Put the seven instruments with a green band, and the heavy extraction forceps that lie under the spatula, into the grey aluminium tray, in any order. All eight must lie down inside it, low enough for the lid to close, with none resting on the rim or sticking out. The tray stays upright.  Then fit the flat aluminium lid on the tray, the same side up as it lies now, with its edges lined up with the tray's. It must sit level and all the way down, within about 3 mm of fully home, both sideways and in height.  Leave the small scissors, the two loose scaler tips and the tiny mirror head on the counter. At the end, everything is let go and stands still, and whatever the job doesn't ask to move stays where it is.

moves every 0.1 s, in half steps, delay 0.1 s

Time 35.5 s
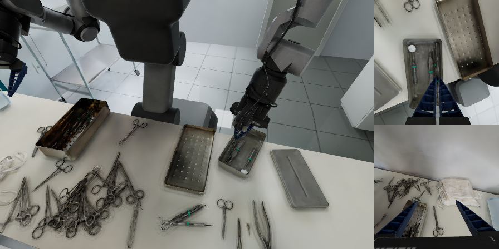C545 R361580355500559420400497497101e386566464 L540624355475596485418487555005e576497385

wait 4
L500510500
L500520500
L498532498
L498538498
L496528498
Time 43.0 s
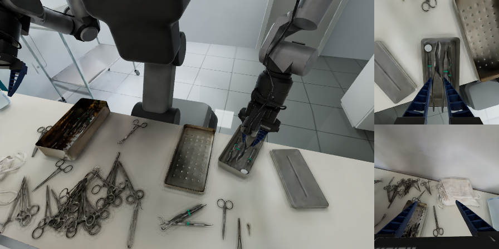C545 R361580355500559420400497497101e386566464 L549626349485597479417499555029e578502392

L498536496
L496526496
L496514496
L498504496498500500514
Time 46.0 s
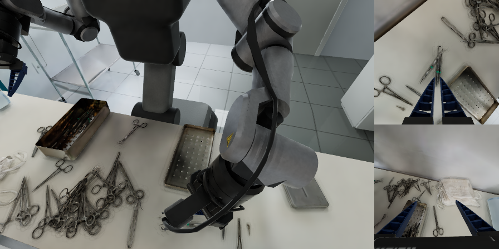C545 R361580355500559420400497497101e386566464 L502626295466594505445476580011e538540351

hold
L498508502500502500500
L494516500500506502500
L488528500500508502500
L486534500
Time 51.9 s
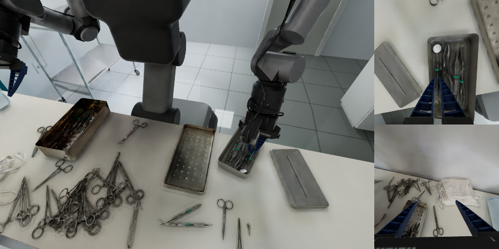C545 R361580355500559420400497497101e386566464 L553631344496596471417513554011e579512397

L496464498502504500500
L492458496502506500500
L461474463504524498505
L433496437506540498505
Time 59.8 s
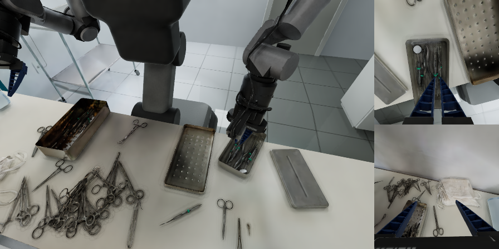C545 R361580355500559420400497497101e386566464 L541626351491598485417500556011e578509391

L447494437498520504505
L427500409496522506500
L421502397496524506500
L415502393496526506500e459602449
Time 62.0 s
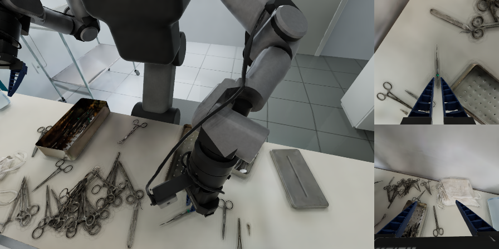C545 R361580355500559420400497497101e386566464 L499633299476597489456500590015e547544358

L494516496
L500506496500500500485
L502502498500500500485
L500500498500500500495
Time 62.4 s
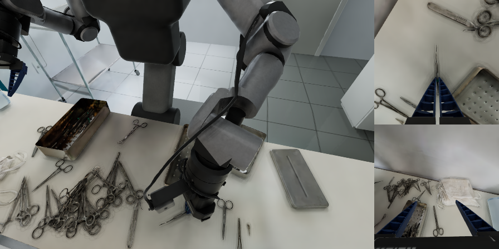C545 R361580355500559420400497497101e386566464 L498637298477597489457500590005e543546358

L500500500500500500495
L500500500500500500495
hold
L500486500
L500472500
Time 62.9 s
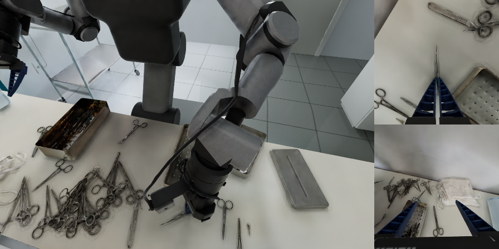C545 R361580355500559420400497497101e386566464 L498636298477597489457500590005e544546358

L502444498
L500422496
L516440512498494502495
L530470532498490502495
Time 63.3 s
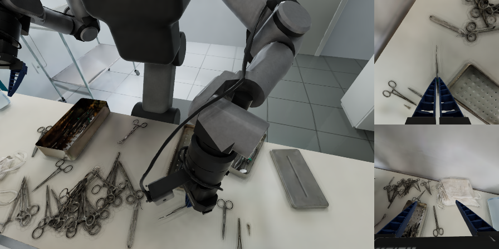C545 R361580355500559420400497497101e386566464 L498625299477597489456500590005e549541359

L567498573500480498495
L585502597500472500495
L602508613502470498495
L602506613502470498495
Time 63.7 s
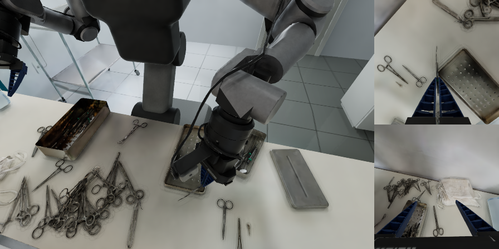C545 R361580355500559420400497497101e386566464 L511623314478596484442500581005e564535371

L600506615502472498495e565436605
L602506615502470498495e553428603
L600506615502470498495
L600504615502472496495
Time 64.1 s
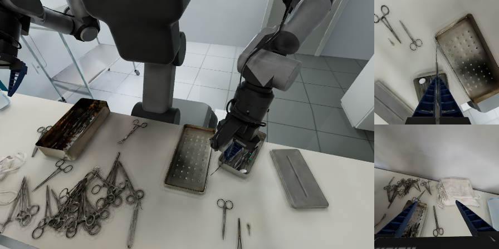C545 R361580355500559420400497497101e386566464 L531623336482596480425500566005e577521391

L571504585502480498495
L545504555504488498495
L518500522e502494524
L506500506e500504514
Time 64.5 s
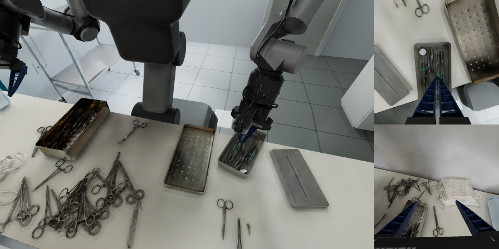C545 R361580355500559420400497497101e386566464 L544624350486597479417500556005e580509401

hold
hold
hold
L500510500
L500518500
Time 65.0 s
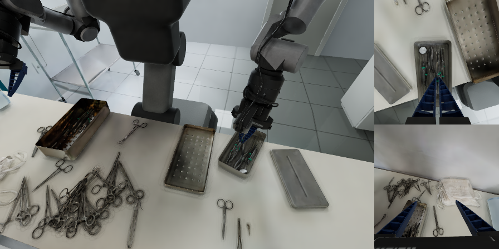C545 R361580355500559420400497497101e386566464 L544625350486597479417500555005e580511403

L500530500
L500536498
L500526498
L500512498
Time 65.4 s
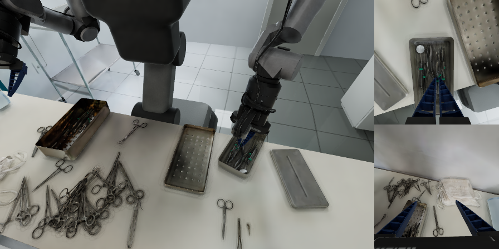C545 R361580355500559420400497497101e386566464 L544630351486597479417500555005e580516404

L502504498498500500514
L502502500498500500505
hold
hold
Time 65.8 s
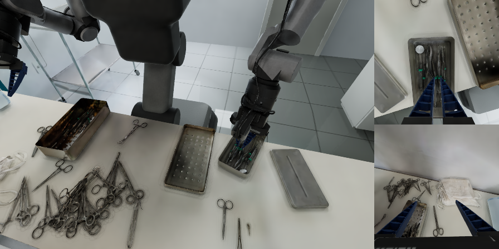C545 R361580355500559420400497497101e386566464 L544631350485596478417500555012e579517404

hold
hold
L500488500
L500476500
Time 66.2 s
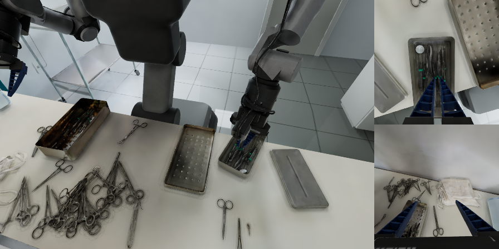C545 R361580355500559420400497497101e386566464 L544631350486596478417500555010e579516404

L502464494502502500500
L506458490502504498500
L533476452506522492540
L555496419510538488540
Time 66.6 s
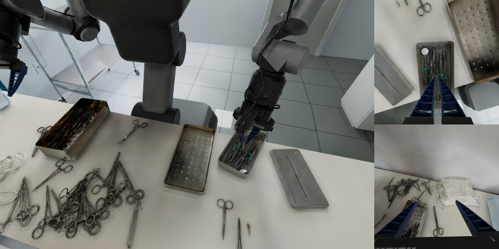C545 R361580355500559420400497497101e386566464 L547625348486597483421499562024e579511397

L576498379510546484540
L578500369512548484540
L572498359510548486540
L566498361510548488529
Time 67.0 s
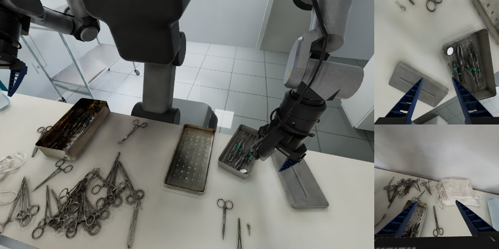C545 R361580355500559420400497497101e386566464 L565625324495600496450501586087e574520382

L543498401508532492513
L519496438504516494500
L510500474502508496500
L500500490
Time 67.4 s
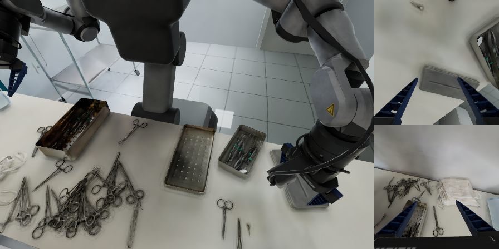C545 R361580355500559420400497497101e386566464 L572625310500600500465500593099e565530368

hold
hold
hold
L500508500
L500516500
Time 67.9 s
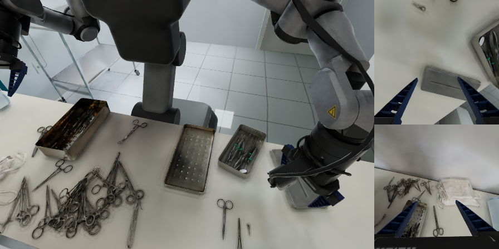C545 R361580355500559420400497497101e386566464 L572625309500600500465500594099e564531367

L498530500
L498538500
L498540500
L500536498
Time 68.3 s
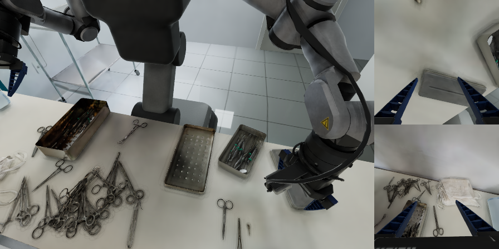C545 R361580355500559420400497497101e386566464 L572632310500600500465500594099e562534366

L500522498
L500510500
L508502506
L514502514
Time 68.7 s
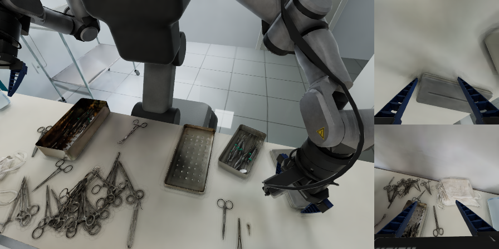C545 R361580355500559420400497497101e386566464 L573636310500600500465500594099e560537366

L516500524500504500500
L514500526500508500500
L516500532500512500500
L516500536500514502500
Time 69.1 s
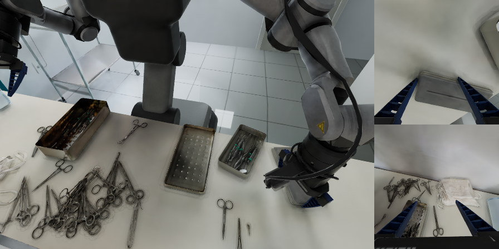C545 R361580355500559420400497497101e386566464 L576636315500600500471500596099e564535370

L519500538500514500500
L519500538500512500500
L517500538500514500500
L517500538500514500500
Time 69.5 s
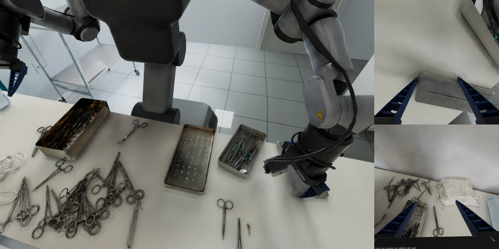C545 R361580355500559420400497497101e386566464 L579636322500600500481500598099e569532376

L517498538500514500500
L519498538500512500500
L512500528500508500500
L506500516
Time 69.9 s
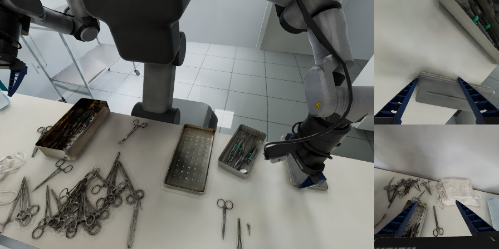C545 R361580355500559420400497497101e386566464 L583636329500600500489500599099e572529381

L496492502
L490484494
L490458494
L494436496
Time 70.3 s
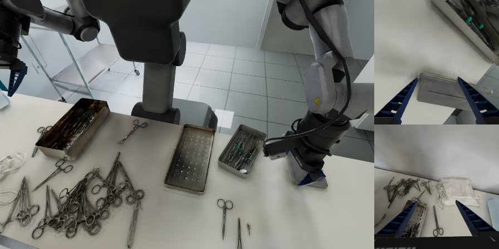C545 R361580355500559420400497497101e386566464 L581633329500600500490500599099e573527382

L502444498
L502462502
L500482504
L500494500
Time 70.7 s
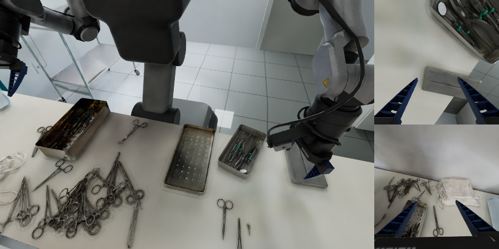C545 R361580355500559420400497497101e386566464 L581623329500600500490500600099e575519383

hold
hold
hold
L500502494496504500460
L502504488492506498460
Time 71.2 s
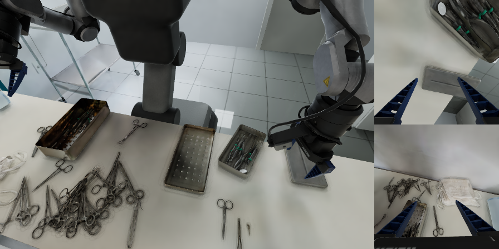C545 R361580355500559420400497497101e386566464 L581624328500600499490501600093e576519384

L514506466478514490460
L523506446462522487463
L523500440454526487475
L525494440452526487490
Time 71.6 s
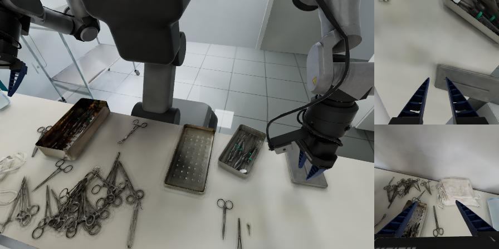C545 R361580355500559420400497497101e386566464 L584624318505597477503523597036e577518387

L513490452452524493500
L502492464452520499500
L496494490452514505500
L494494510450508509500
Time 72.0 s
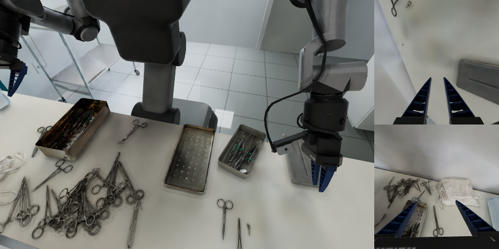C545 R361580355500559420400497497101e386566464 L586622307502581442520557580030e578520397

L501494542452500511500
L507494564452492513500
L513496596456484513500
L512496618458478513500
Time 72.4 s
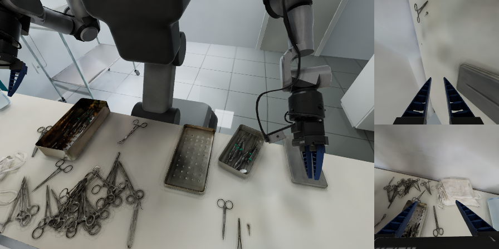C545 R361580355500559420400497497101e386566464 L585620315497555416514583554030e574532419

L516496654462474511500
L516496678468472510500e433516607
L515508702482472506500
L507518714492472504500
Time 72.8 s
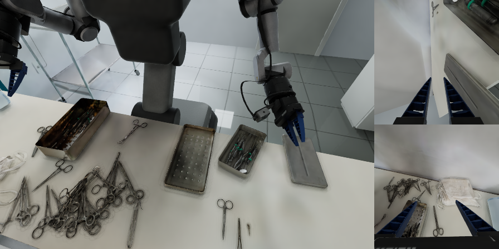C545 R361580355500559420400497497101e386566464 L587617347510530405499595530030e561539441

L502516654500482504500
L497516590504490502500
L498502532
L498504514
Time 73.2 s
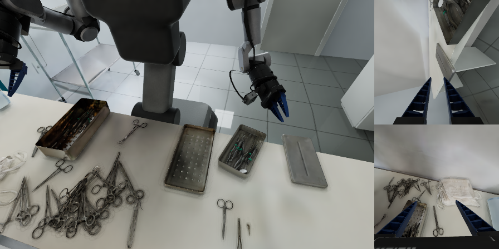C545 R361580355500559420400497497101e386566464 L588620373521529406494596528030e553538452

hold
hold
L500512500
L500524500
L498548496
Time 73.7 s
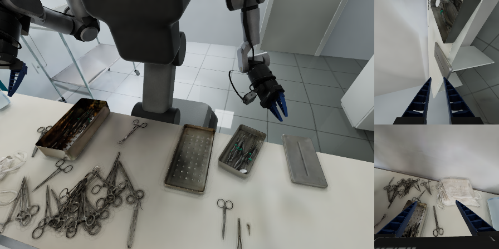C545 R361580355500559420400497497101e386566464 L588623375521529407494596529030e552541451

L498564496
L498556484
L502540472
L505522462
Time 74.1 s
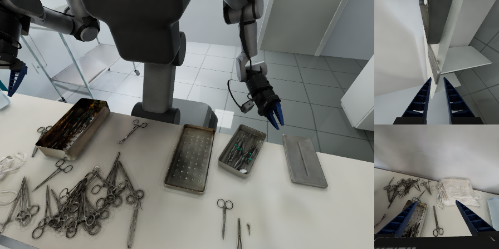C545 R361580355500559420400497497101e386566464 L589633373521529407494596529030e550549445

L505516456
L506508468
L506502480
L504502494
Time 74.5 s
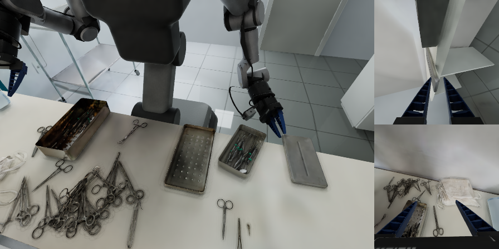C545 R361580355500559420400497497101e386566464 L589636367521529407494596529030e551553440

L502500496
L502498498500500500469
L502498498500500500469
L502498498500500500484
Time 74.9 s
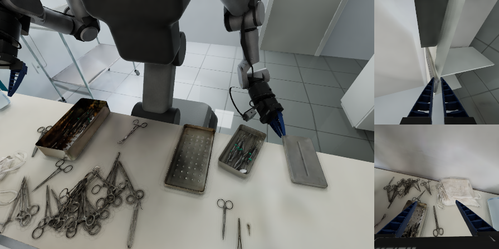C545 R361580355500559420400497497101e386566464 L589636366521529407494596529015e551553440

L502500500500500500487
L502500500500500500487
L500500500500500500487
hold
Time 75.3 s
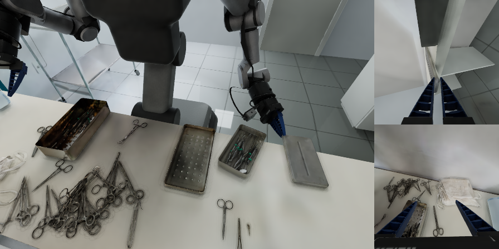C545 R361580355500559420400497497101e386566464 L590636366521529407494596529013e551553440

hold
L500494498
L500488500496500500490
L502462502488500498490
L502444502482500496490
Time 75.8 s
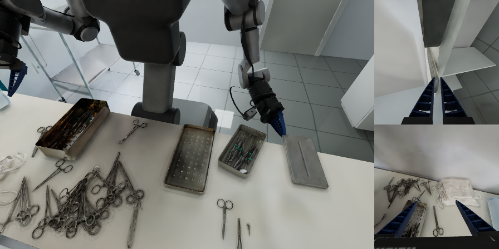C545 R361580355500559420400497497101e386566464 L590633366520527406494596526013e551552440

L500432502478500494490
L498428502476500494490
L480446504482506496490
L462466509490510498490
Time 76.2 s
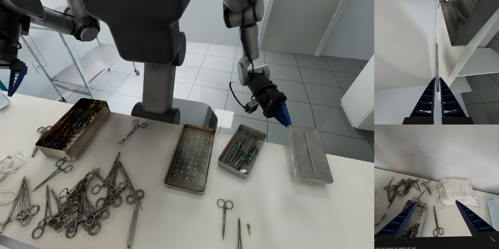C545 R361580355500559420400497497101e386566464 L589620366520511403498599511011e551550443

L430484513496520502490
L404492517498528504490
L394496517500532504490
L392496517500532504490
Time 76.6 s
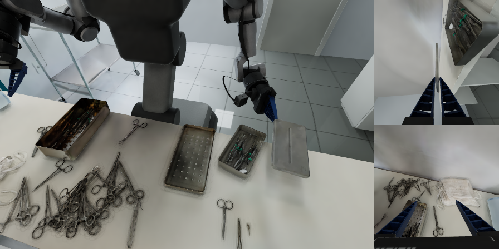C545 R361580355500559420400497497101e386566464 L573616368504508400498600508011e550548446

L400494517498528504490
L408494517498526504490
L440496511500518504490
L468498506500510502490
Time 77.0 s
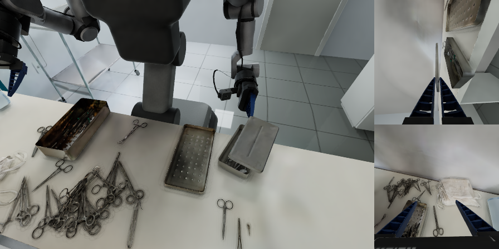C545 R361580355500559420400497497101e386566464 L554616371485507401496600508011e550546448

L486498502
L494500502
hold
hold
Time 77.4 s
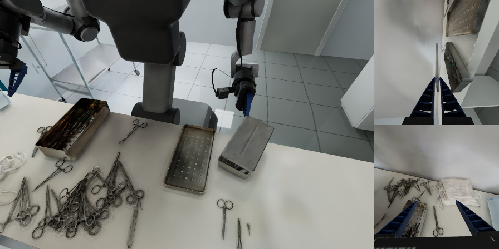C545 R361580355500559420400497497101e386566464 L552615371482507402496600508011e551546448

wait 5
L500502500
L500506500
L500516500502500502490
L500522500504500504490
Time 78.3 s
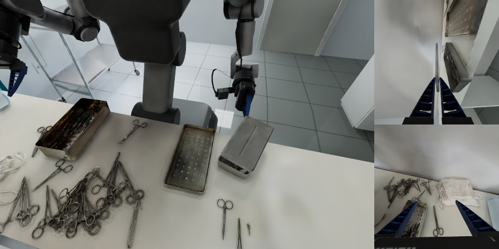C545 R361580355500559420400497497101e386566464 L552617372481508402496600509011e550547447

L500526500504502504490
L500526500504502502490
L500522498
L500518500504500502490
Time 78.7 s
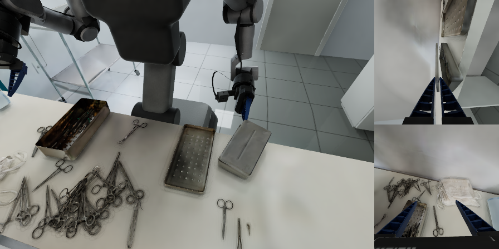C545 R361580355500559420400497497101e386566464 L552622372481510402495599511011e550550445

L500512500
L500508502
L498504506
L496502510
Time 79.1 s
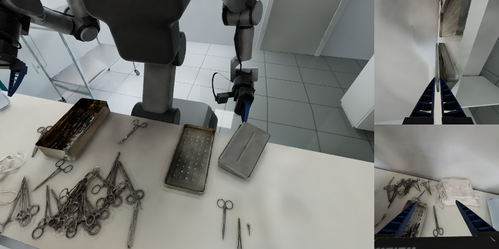C545 R361580355500559420400497497101e386566464 L551624372480511403494599512011e549552444

L498504514498500500490
L498504518
L496504512
L498502508
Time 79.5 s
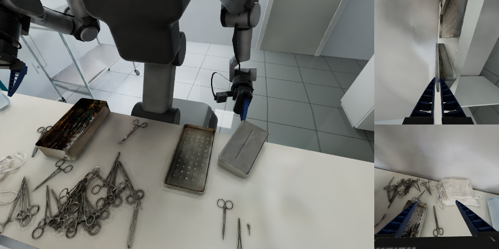C545 R361580355500559420400497497101e386566464 L551624375480510402494599511011e548553443

L500502504
hold
hold
hold
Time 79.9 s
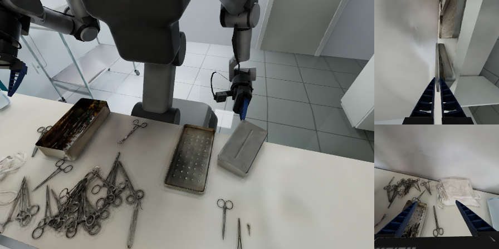C545 R361580355500559420400497497101e386566464 L551624375480510402494599511011e547553443

L500500502500500500514
L500498502500500500507
L500498502
L500498504
L504498514
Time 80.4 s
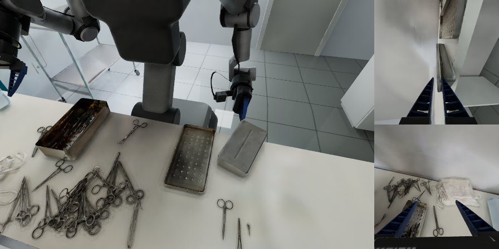C545 R361580355500559420400497497101e386566464 L551624376480510402494599511018e547553444

L506498522
L508502534
L509502542
L507492544
